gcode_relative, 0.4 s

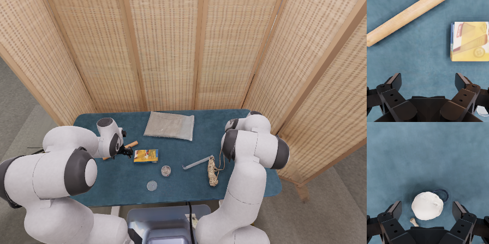R 578 -453 30, -1 0 -100, -97 23 1, 80. L 417 298 109, 0 0 -100, 10 -99 0, 85. Camera -113 -68 1098, 64 1 -77, 4 -100 2

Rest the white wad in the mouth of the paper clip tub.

T1 G91 G1 X0.0 Y0.0 Z0.0 A0.0 B0.0 C0.0 S76.0
T2 G91 G1 X0.0 Y-0.1 Z0.2 A0.0 B0.0 C0.0 S84.9
